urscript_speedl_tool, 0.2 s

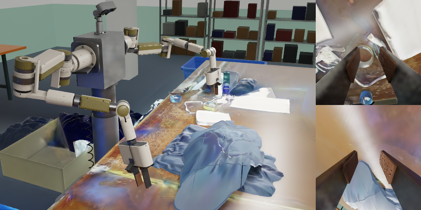R -55 742 1150, 25 96 -14, -68 28 68, 42. L 394 745 2267, 11 99 -3, -61 5 -79, 35. Camera 883, 0 34 94, 100 0 0

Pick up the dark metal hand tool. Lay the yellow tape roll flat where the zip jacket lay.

speedl(in_tool([0.267, 0.054, 0.010, -0.25, 0.11, 0.23]), a=5) # right
rq_move(126) # right
speedl(in_tool([-0.192, -0.148, 0.022, -0.10, -0.28, -0.61]), a=5) # left
rq_move(148) # left
